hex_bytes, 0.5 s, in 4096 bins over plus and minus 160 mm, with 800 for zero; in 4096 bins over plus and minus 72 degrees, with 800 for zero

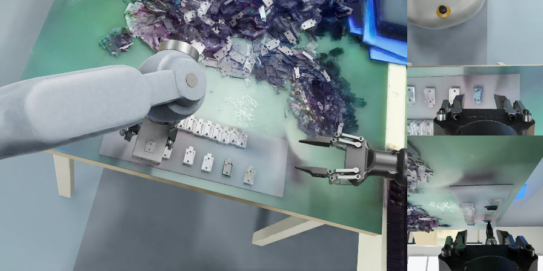R 397 771 284, -89 42 19, -22 0 -98, 53. L 97 842 305, 1 100 8, -98 -1 21, 53. Camera 864, 23 90 36, 97 -25 0

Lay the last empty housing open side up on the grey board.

8008008008008008007AF8859AA4C37FF8008017A8
